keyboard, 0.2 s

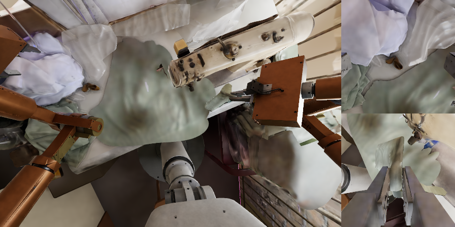R 226 404 37, -55 83 -1, 32 23 92, 8. L -387 431 135, -3 97 25, 73 -15 66, 84. Camera 680, 8 100 -4, 100 -8 0

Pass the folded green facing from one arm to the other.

R> a47 f3 s9 i2 e1 j4 x8
